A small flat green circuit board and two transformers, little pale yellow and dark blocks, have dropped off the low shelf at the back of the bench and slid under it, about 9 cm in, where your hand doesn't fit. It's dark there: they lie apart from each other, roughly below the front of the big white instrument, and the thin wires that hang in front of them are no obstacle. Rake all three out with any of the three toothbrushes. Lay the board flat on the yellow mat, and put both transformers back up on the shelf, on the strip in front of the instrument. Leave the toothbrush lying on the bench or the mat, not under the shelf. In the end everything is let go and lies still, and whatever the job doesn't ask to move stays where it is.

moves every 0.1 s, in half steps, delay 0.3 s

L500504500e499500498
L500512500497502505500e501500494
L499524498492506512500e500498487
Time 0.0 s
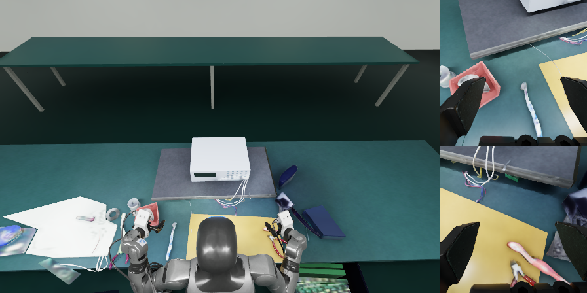C549 R567741344462556573591508541082e564727274 L432724339527558577595498468082e432723276

L499538498490510519500e500496482
L499548498488514523500e500494474
L504556499489516525500e500494469
L509562498491518523500e500492466
L516564494494522521500e502488462
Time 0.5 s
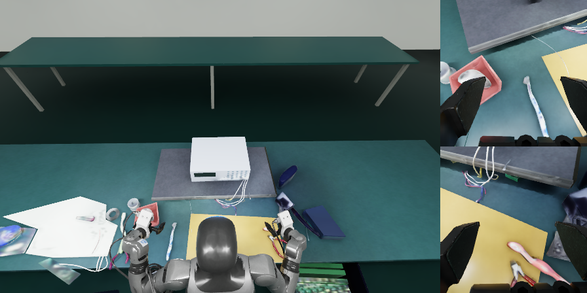C549 R567741344462556573591508541082e564727274 L432731338525565572593504464082e432722273

L523566494497522518500e501486460
L532564492502522512500e502482459
L539562488507518505500e502480459
L543556483509512498500e504476458
L545548479512504493500e504474458
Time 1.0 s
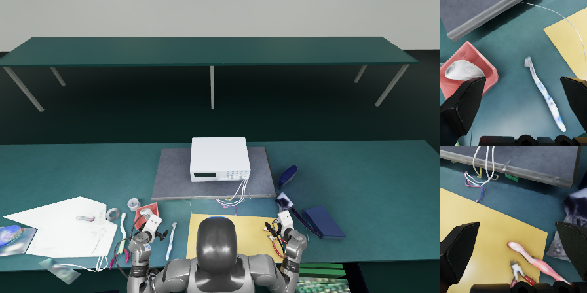C549 R567741344462556573591508541082e564727274 L435747336523573564586515451082e433719265

L544540474514496486500e505472459
L537534469515488480500e507470461
L527526467513478479500e506468464
L516518463512470480500e506468466
L507514461509464480500e507468471
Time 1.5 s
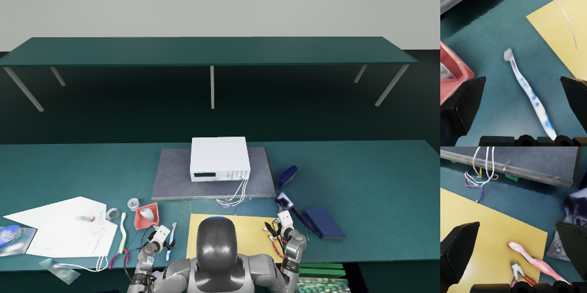C549 R567741344462556573591508541082e564727274 L443759329527568568586513452082e434714255

L497512459507462481500e507468474
L487510459506460485500e505470478
L481508458502462490500e506474482
L482506463501466492500e506478485
L484504469499474493500e505482488
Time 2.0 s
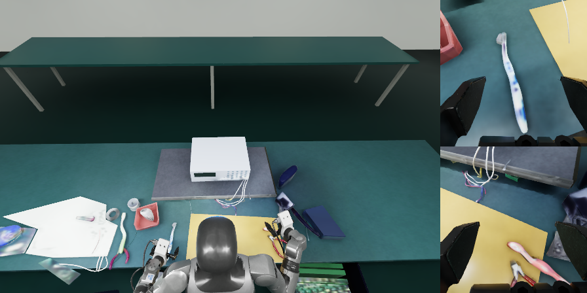C549 R567741344462556573591508541082e564727274 L443764320516562577597504476082e435707249

L489502478499482496500e504488492
L494500487499492498500e502492496
L499500493
L501500494
L501500494
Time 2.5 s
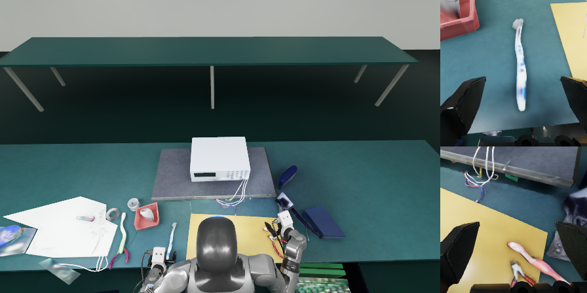C549 R567741344462556573591508541082e564727274 L440765315505561579600501493082e436704247

L502500493
L502500496
hold
hold
hold
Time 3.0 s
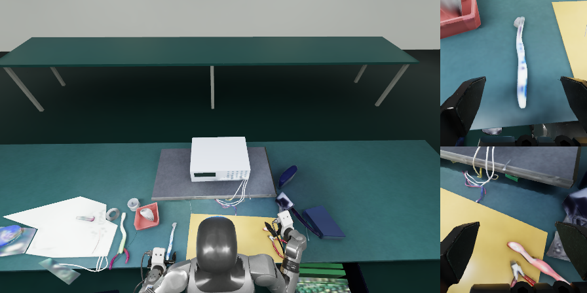C549 R567741344462556573591508541082e564727274 L440765314505562579600501493082e436704246

L500522497500500500473
L500540497500500500473
L499544498500500500486
L502540499500502500488
L502534499500502503489
L501530502500502503495
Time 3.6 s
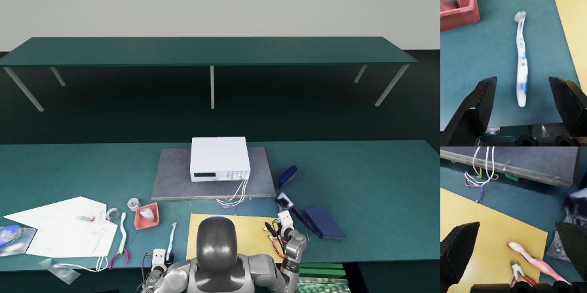C549 R567741344462556573591508541082e564727274 L440770314504562579600499495056e437707247

L501522502
L501518502
L503516503
L501516504
L501514504
